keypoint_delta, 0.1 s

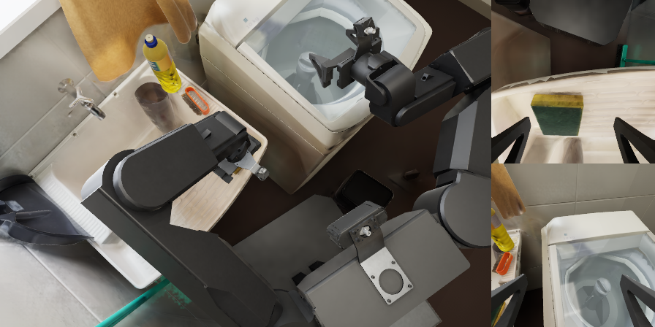R 189 591 421, -52 37 77, 82 -4 57, 99. L -19 823 213, 11 99 -8, -64 0 -77, 88. Base. Camera 1127, 0 97 25, 100 0 0

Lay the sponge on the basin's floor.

L500500500497499496503500503 B510502496
